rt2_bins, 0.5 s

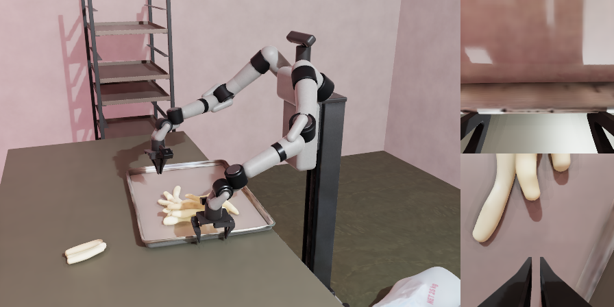R 569 -96 101, 3 12 -99, 99 16 5, 7. L 493 353 23, -1 -16 -99, -100 7 0, 89. Camera 931 1690 836, -33 -88 -34, -94 35 0

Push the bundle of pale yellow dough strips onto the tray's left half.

0 120 134 118 121 131 185 231 128 128 128 128 128 128 2
